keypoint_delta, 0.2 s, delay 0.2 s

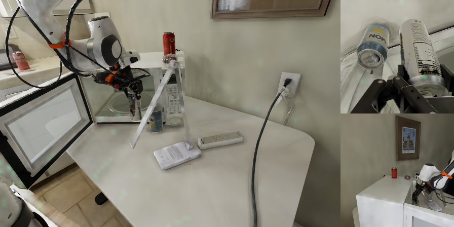R -189 329 743, 13 95 28, -90 0 43, 56. Camera 519, -3 50 87, 100 5 0

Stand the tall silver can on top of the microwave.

R501485499496501502504501499
